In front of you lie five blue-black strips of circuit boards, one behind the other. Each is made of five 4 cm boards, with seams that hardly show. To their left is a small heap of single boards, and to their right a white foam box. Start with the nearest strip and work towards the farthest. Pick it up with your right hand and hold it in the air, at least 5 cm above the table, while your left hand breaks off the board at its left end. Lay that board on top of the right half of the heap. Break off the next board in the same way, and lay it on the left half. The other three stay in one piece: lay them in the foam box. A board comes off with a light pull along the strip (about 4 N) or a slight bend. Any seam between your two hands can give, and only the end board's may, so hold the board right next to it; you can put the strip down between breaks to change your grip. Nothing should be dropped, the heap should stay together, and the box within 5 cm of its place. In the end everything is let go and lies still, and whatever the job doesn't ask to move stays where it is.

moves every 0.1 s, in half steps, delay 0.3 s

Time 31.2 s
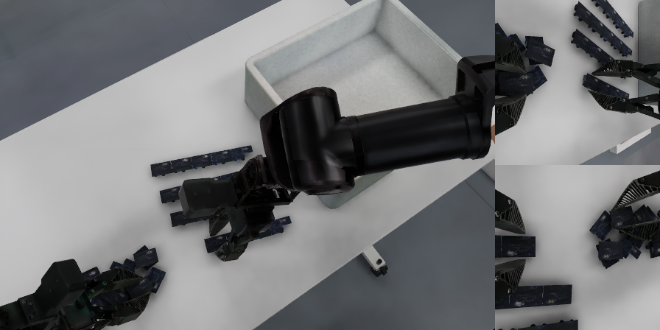C563 R489707316459590488471500596034e589613319 L458704295561568540555500416032e440634189

R512502503500500500466e513506495 L504472502
R501502498500500500474 L500452500
R501502498500500500475 L496440500
R499482497500500500475 L497436501
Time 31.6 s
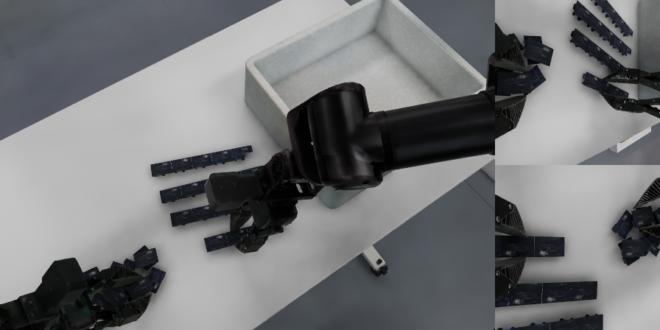C563 R496707318459591488472500596026e595611319 L459702295561568540554500416032e440633189

R499462497 L499436502
R497446503 L499450502
R497446507 L497466501
R497454507 L498480499
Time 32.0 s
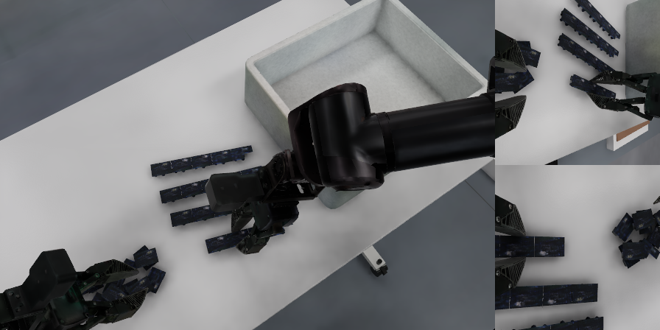C563 R497704316460591488472501596026e596611319 L459691295561568540555499416032e437630187

R498462506 L497482501
R497474503 L497486501
R497480503 L497492501
R498482504 L498496499
